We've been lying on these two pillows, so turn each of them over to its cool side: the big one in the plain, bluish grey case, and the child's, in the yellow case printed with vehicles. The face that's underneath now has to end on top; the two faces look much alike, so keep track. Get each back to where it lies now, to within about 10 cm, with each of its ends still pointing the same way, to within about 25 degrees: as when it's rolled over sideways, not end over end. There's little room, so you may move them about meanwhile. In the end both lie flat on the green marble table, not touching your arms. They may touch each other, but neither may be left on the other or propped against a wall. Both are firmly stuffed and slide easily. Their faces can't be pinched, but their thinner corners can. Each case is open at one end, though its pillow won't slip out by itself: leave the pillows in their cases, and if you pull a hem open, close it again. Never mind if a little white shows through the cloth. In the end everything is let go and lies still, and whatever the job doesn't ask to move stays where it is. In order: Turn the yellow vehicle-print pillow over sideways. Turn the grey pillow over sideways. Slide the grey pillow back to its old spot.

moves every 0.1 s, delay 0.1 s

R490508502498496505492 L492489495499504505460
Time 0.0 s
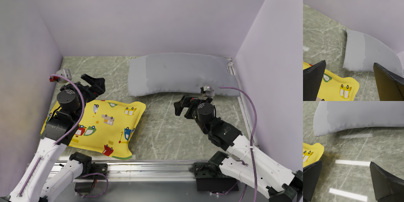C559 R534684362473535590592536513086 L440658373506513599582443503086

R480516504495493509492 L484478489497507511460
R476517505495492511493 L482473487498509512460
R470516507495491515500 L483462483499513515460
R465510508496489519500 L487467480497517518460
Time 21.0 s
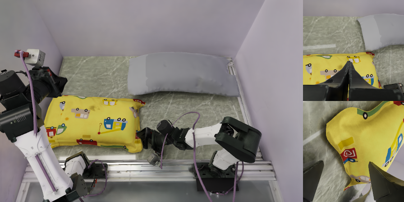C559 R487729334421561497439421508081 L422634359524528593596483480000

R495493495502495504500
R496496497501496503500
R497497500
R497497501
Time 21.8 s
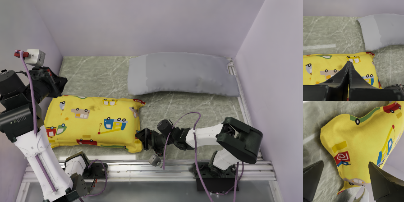C559 R486726333419558494442419504081 L422634359524528593596483480000

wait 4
R513495506500502499500
R525488511500503500500
R537482515500503500500
R530486506
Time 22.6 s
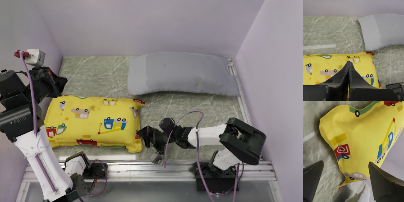C559 R491722338417556499444417505081 L422634359524528593596483480000

R527497509499501499500
R526509513497503498500
R530513522496506498500
R524509519497506499500
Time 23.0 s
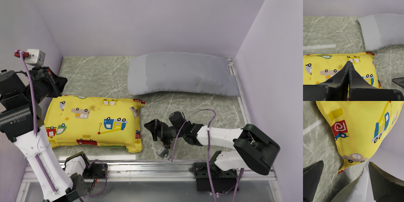C559 R500720347416555507446416509081 L422634359524528593596483480000

R521506517498505501500
R521507517499505502500
R525507524500507503500
R519504521501506503500
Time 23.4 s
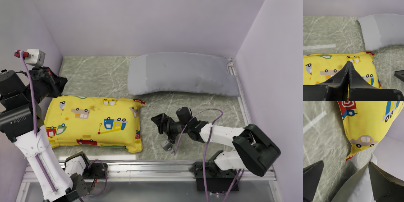C559 R507721354417554514448416515081 L422634359524528593596483480000

R519503519501505504496
R520502519502506505500
R527503525502508506500
R521503519501506504500
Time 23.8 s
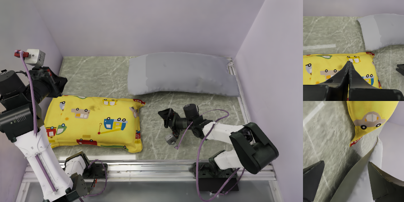C559 R515722362417551524453414519078 L422634359524528593596483480000

R520500518502505505500
R522499517503506505500
R529500521503508506500
R524502516502507504500
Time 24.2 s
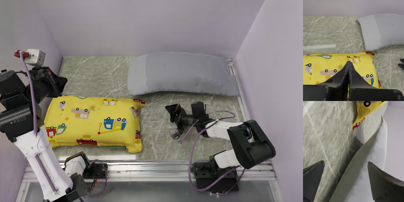C559 R525723370418547534459412522078 L422634359524528593596483480000

R523500514503506505495
R524499513504506505495
R532500516504508506500
R526500513503507505500
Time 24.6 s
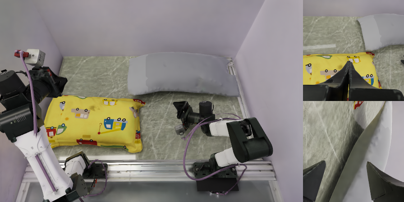C559 R535723376421543544465410524074 L422634359524528593596483480000

R525497511504506505500
R526496510505507505500
R534497512505509505500
R527499509503507504500
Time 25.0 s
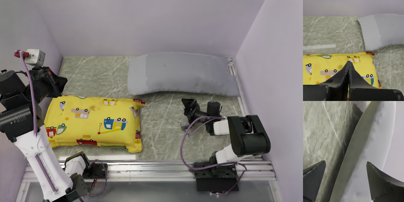C559 R545723381425538555471407524074 L422634359524528593596483480000

R526497508503507505500
R528496506504507505500
R537497507504510506500
R529498505502508505500
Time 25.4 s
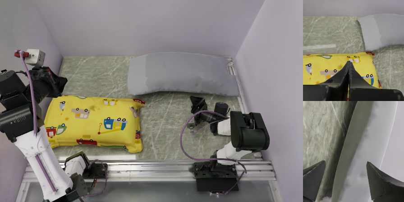C559 R557722384431533565476406523074 L422634359524528593596483480000

R527496505503508505500
R528495505503508504500
R536496505503510505500
R530498503502508504500
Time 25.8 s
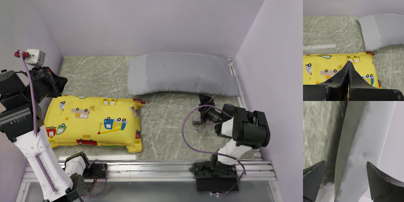C559 R568721387439529574481404521074 L422634359524528593596483480000

R529497503502507504500
R529497503503507504500
R538497504503510505500
R531497505503508504500
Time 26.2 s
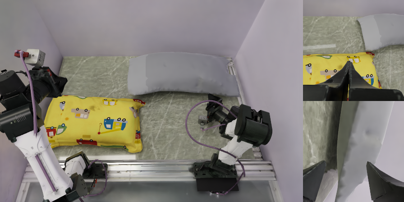C559 R579721387447525581485403521074 L422634359524528593596483480000

R530495506504507503500
R533492507505507502500
R542492508505509502500
R534493508505507502500
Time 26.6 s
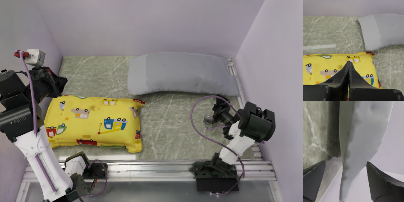C559 R591722387455522587489403519074 L422634359524528593596483480000

R533494507505506502500
R534496506505506502500
R541496505505508502500
R535495505504507501500
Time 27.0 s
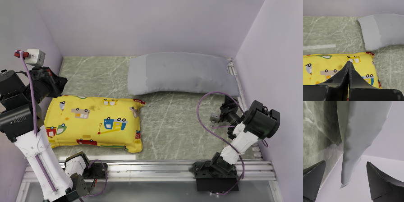C559 R602722388463519591492402517074 L422634359524528593596483480000

R528496504504505501500
R522496503503503501500
R522499502503503501500
R520499502502503501500
